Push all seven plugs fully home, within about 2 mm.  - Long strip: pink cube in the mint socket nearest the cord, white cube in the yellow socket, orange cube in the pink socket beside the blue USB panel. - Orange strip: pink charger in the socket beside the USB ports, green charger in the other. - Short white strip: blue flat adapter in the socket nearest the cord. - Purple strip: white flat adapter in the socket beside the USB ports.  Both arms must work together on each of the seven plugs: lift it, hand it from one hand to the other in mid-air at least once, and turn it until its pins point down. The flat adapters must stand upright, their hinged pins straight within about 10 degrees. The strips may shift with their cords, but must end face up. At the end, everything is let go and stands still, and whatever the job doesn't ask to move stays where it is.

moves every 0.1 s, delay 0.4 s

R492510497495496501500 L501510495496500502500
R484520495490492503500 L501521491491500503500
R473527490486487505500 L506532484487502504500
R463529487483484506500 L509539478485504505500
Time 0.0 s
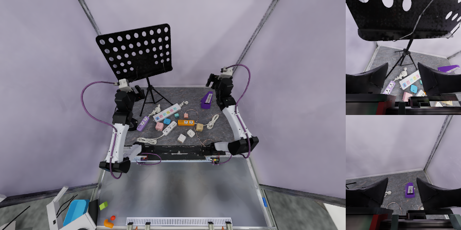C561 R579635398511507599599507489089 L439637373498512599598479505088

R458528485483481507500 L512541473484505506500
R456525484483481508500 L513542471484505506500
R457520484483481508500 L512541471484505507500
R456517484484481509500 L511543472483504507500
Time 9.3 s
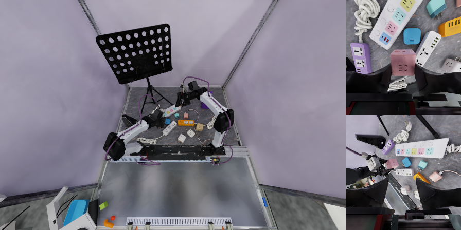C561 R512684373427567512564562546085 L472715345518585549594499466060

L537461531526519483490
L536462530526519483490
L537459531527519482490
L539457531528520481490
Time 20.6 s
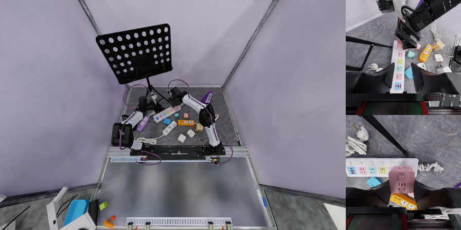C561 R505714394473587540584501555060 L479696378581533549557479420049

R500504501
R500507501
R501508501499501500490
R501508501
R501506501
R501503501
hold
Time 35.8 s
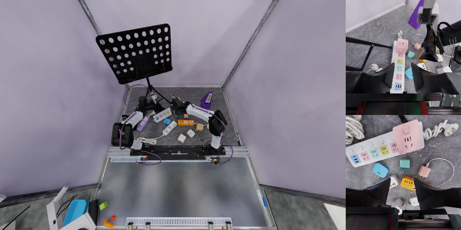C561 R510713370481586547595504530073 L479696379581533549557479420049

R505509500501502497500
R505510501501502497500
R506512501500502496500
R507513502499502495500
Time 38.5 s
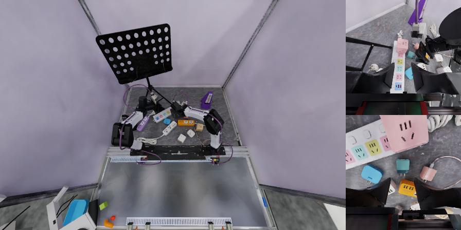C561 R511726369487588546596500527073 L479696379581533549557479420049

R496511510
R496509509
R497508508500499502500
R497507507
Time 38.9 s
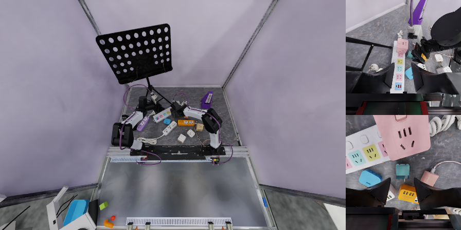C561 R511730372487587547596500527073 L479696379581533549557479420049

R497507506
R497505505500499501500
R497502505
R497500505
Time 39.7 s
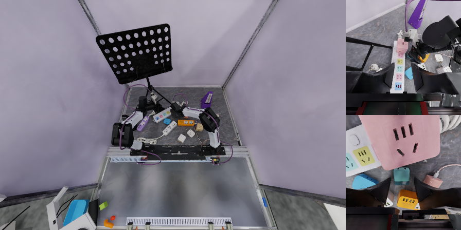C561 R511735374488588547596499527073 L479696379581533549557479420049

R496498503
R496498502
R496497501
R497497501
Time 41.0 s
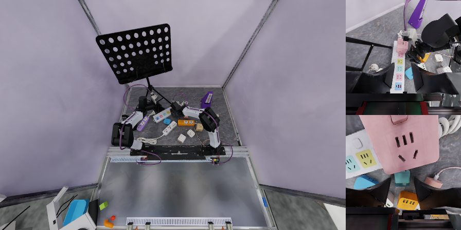C561 R510735375486587547596501528073 L479696379581533549557479420049

R502501497498500499488
R505503494497500498488
R506494493497500497490
R507486493497500497490
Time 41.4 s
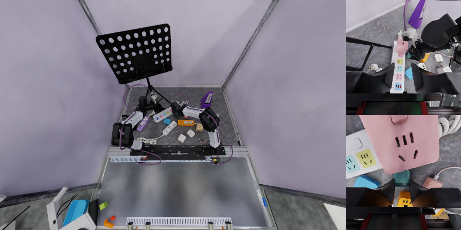C561 R510735375486587547596501528041 L479696379581533549557479420049

R505473496
R502461499501500499490
R501456503505499501490 L500502497498500500500
R501454506508498502490 L500505494496501500500
R511453496512497502490 L505506491493503501500
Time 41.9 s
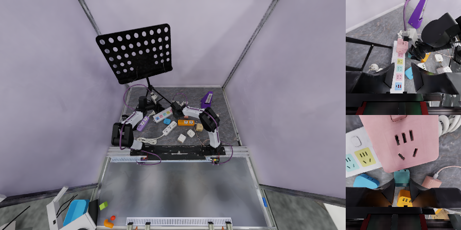C561 R511734375487588545596500528041 L479696379581533549557479420049

R519451487515496502490 L510506487491506501500
R521460485514497501490 L511503489492506501500
R527469479515496500490 L521497487491510501500
R527478477516495499490 L531494483490514501500
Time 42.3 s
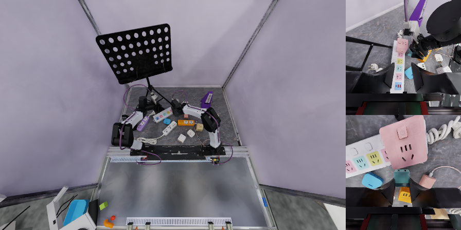C561 R510726376486587547596500529041 L479696378581534548557478421049

R525489476513496498490 L531493484491514500500
R526484476516496498490 L534493480488516500500
R524477480520495500490 L536494476485517501500
R529477478523495499490 L542492474483520501500
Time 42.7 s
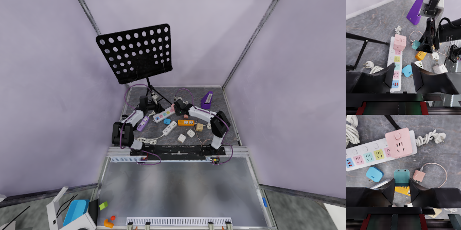C561 R516715372481580557595499533041 L481698376581539543555472421049

R531475478524495499490 L546491471482522501500
R527472484526496500490 L544492468481522501500
R525474486526497500490 L542492468480522501500
R523474490526498500490 L541491466480521501500
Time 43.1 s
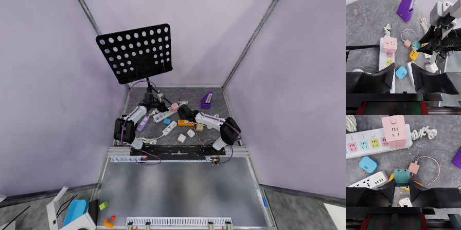C561 R524712363479574564592494538041 L491695374585544528545464418049

R520473493526499501490 L541490466479521501500
R517474497525501502490 L540489467479520500500
R514476499523501502490 L537489470480518500500
R510482501518502502490 L527491474483514500500
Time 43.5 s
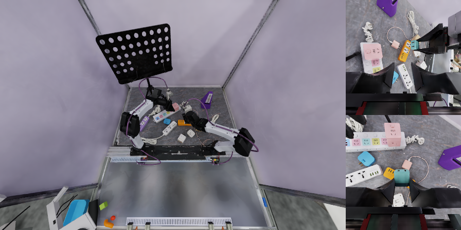C561 R532705356473558577590486542041 L505692370588548505531453417049

R508488502514502501490 L522493477487511500500
R506492502511502501490 L519494481491509499500
R506496500509502500490 L519494484494508498500
R506497499508502500490 L519495486495507497500
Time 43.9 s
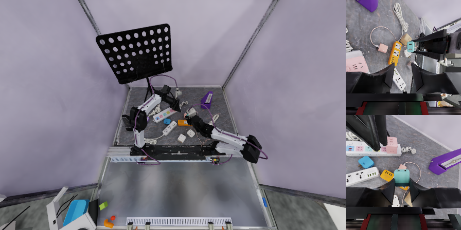C561 R536698355470540587589479540041 L518690365586549483518441422049

R505497499507502501490 L516496488496507497500
R505498499505502501490 L514495489496506497500
R505501498504501501490 L512496488496505497500
R505503498503501501490 L511497485495505497500
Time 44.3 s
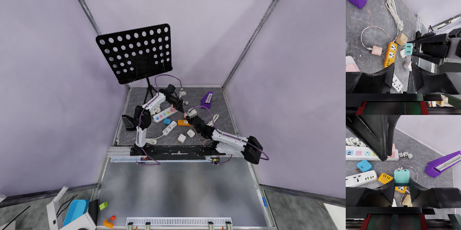C561 R537695356470532590589475538041 L524690363583549475515436424049

R505505497503501500490 L510497484495505497500
R505505497 L510498485495505497500
R504504498 L508498487495504498500
R504504497 L506498489496503498500
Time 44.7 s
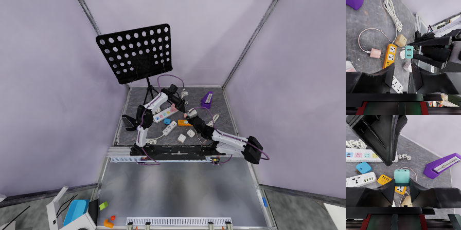C561 R537694356471528591589474537041 L527690363583549473513436424049

R504504497 L505496490496503497500
R504505497 L505495491496503497500
R504504498 L505496491496503497500
R503501499 L505496491496503497500
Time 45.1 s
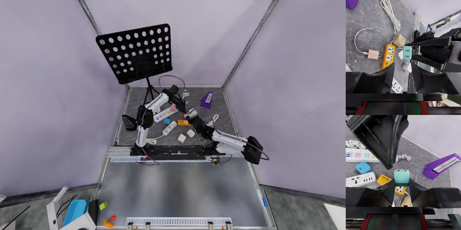C561 R537694356470527592589473537041 L528691361582549471511435425049

R501498500 L504496492497503498500
L503497494497502498500
L501498497
L500498499
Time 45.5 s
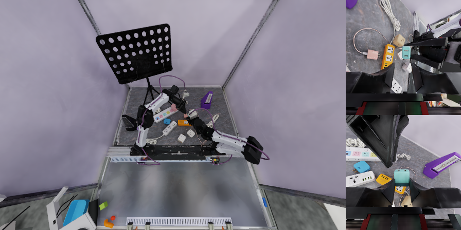C561 R538696356471527592589472536041 L529691360582548470510435425049

hold
hold
hold
hold
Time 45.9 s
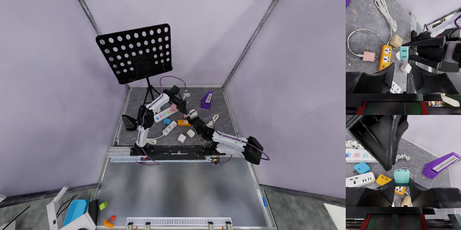C561 R538695356471525592590473535041 L530690359583545467507433427049

hold
hold
hold
hold
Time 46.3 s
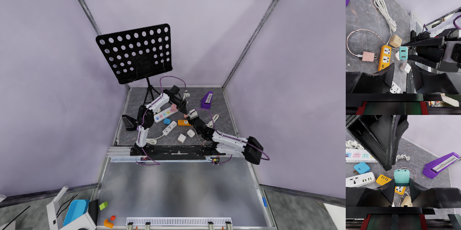C561 R538695356471525592590473535041 L530690358583545466507432427049

hold
L504501502501499501500
L508502503502498501500
L512503502502498501500
L516505500503498500500
L517508499503498500500
L516511499503498501500
L511513500502498502500
L508514500502498502500
L507515500501498502500
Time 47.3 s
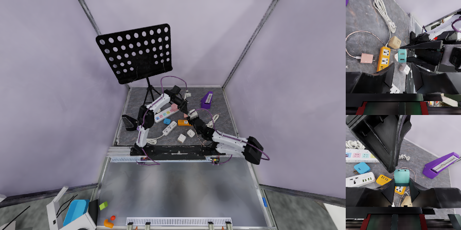C561 R538695356471525592590473535041 L533689358583544466507431428049

L507517499501499503500
L506515498501499503500
L505515498501499503500
L504514498502499502500
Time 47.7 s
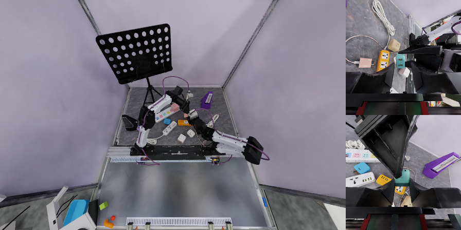C561 R538695356471525592590473535041 L537689357584543467506432427049

L502513500502499502500
L501513500502499503500
L500510502502499502500
L500510502502499502500
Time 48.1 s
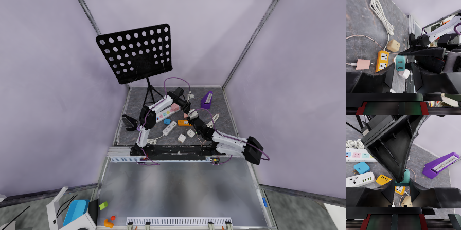C561 R538695356472526592590473535041 L538691355583543466506431428049

L500509502502499502500
L500509502502499502500
L500509502
L500508501
L500506500
L500502500
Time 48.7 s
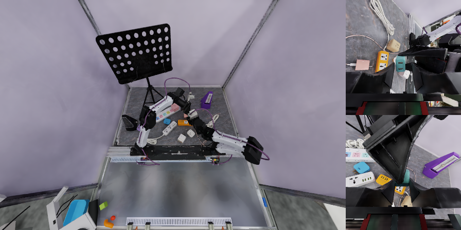C561 R538695356472526592590473535041 L539692355583544466506431428049

hold
hold
hold
L500499500500500500464
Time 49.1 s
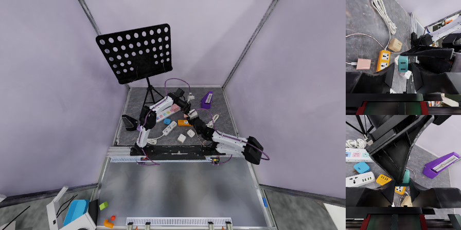C561 R538695356472526592590473535041 L539694355582546467508432427049

L500499500500500500464
L500499500500500500474
L500499500500500500487
R500500500500500500521 L500499500500500500487
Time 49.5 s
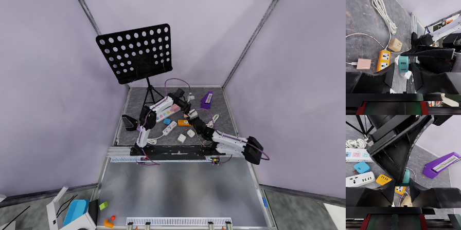C561 R538695356471526592590473535041 L539694355582546467508432427044

R500499500500500501521 L500499500500500500487
R504504500499502499519 L498501499501500501490
R508509499497504497500 L496503499501500502490
R513507490496506499500 L493503502504500503490
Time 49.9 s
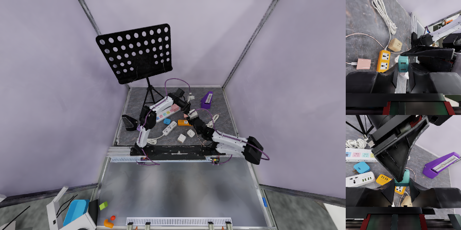C561 R538695356471526592590473535042 L539694355582546467508432427026

R518505482496508500500 L490503504506500505490
R518499469493508504500 L491504503509501506490
R519495461491508506500 L495503501512502507490
R518498464490507505500 L498500501512503506490
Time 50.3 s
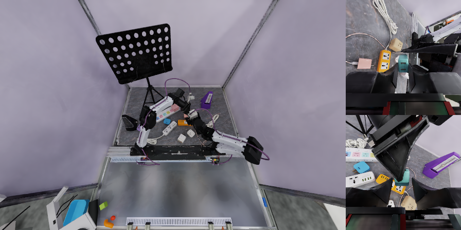C561 R539696355472527592589472535061 L539695356582547468509433426026

R516501467485509507508 L502499499515504506490
R515502470480512509508 L505499499517505506490
R515502470477514511511 L505503499518506508490
R516503469475516512506 L505502500519506509490
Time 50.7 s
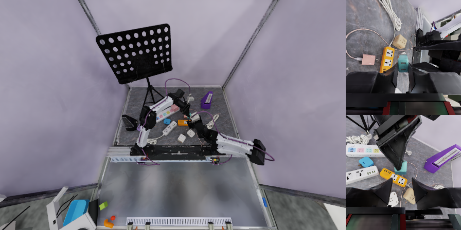C561 R540695345471531591590477537061 L537698356579554470513439422026

R518506469474517511509 L505502501519506509490
R518508469473517510505 L503506501519506509490
R515507469474516511508 L502508502518506510490
R513504470475516512505 L503508503518506510490
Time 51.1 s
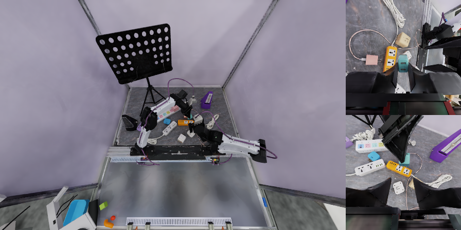C561 R542695336472543586594493534072 L538700354573563474512451414026

R511502469475515513509 L504506504519506510490
R509500469475515513506 L504506503519507509490
R509500469475514512500 L506504504520507508490
R509500469475514512500 L509502507521507507490
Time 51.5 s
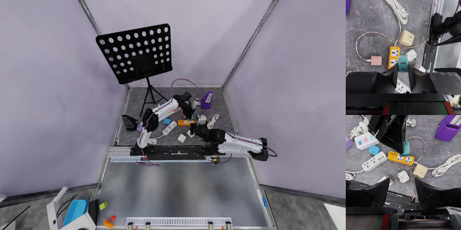C561 R544696328477560576597510521080 L540702353565573481509467406026

R510500469475514512500 L513504508520507505490
R510499469475514513500 L516507507519507504490
R509497476480512511500 L511511506514505503490
R507494482485510508500 L508512507510503501490
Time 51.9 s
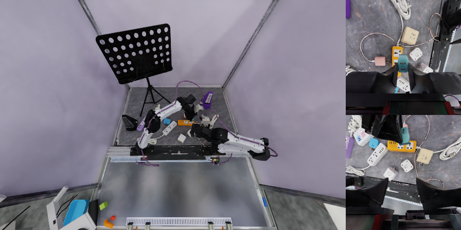C561 R546697319477574563597525506087 L543706351557581489504483401026

R505493488490507506500 L503511507506501500490
R505493492492506504500 L500513505504500500490
R505494495494506503500 L499511505
R505493497496505502500 L500507505503500500490
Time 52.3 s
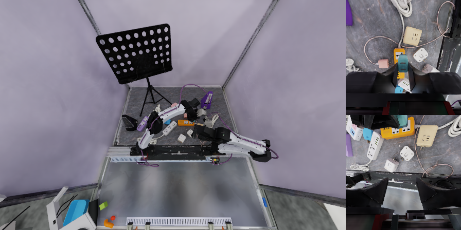C561 R547699311474583549593535490087 L546710350552586496496497400026

R504493498497504502500 L501503505
R504492499498504502500 L500503504502500500490
R504492500499504502500 L498506503
R505491500499504502500 L497507502
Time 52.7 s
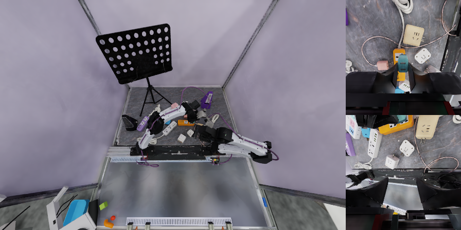C561 R548699308472586543591537484087 L546715350550587497495499400026

R504492501500503502500 L497506502
R503496501 L499501503
R502499500 L501497505
L501497505
